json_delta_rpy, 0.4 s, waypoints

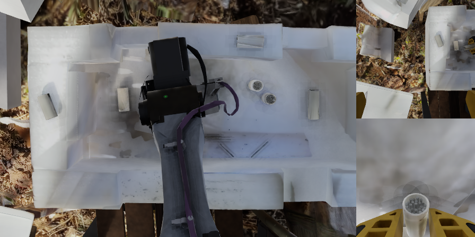R 385 -48 24, -5 24 -97, -98 -18 1, 20. L 275 200 389, 48 2 -88, 1 -100 -1, 93. Camera 442 -113 869, -10 3 -99, 0 -100 -3

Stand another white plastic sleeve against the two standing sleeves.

{"right": {"position": {"x": -1.5, "y": -37.6, "z": 39.1}, "rotation": {"roll": -19.1, "pitch": -4.1, "yaw": 0.5}, "grip": 0.09}, "left": {"position": {"x": -0.1, "y": 0.0, "z": 0.1}}}
